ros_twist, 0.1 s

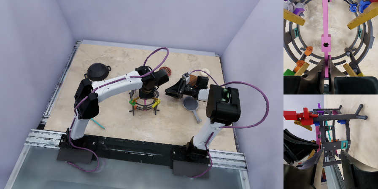R 333 -163 94, 28 94 -22, 3 -23 -97, 33. L 263 -32 124, 35 7 -93, 15 -99 -2, 7. Camera -118 -37 864, 47 3 -88, 10 -99 2

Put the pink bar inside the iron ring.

right_twist: {linear: {x: 0.000, y: 0.000, z: 0.000}, angular: {x: -0.02, y: -0.01, z: -0.01}}
right_gripper: {position: 0.033}
left_twist: {linear: {x: 0.001, y: 0.003, z: -0.005}, angular: {x: 0.00, y: 0.00, z: 0.00}}
left_gripper: {position: 0.000}
